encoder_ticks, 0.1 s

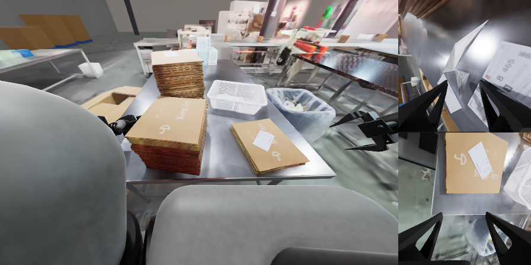R joints -66 104 -73 -86 4 -52 -46, 340 -471 189, 32 31 -90, 89 24 39, 88. L joints -62 66 -84 -73 22 -5 -10, 547 427 43, 68 -7 -73, -70 -35 -62, 64. Torso joints 517. Base. Camera 63 61 499, 69 0 -72, 0 -100 0
1299,3231,1221,1072,2093,1462,1527,88,1348,2796,1092,1222,2301,1992,1940,64,517,0,0,2048

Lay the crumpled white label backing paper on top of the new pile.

1299,3231,1221,1072,2093,1462,1527,89,1348,2796,1094,1222,2301,1992,1940,60,517,0,0,2048
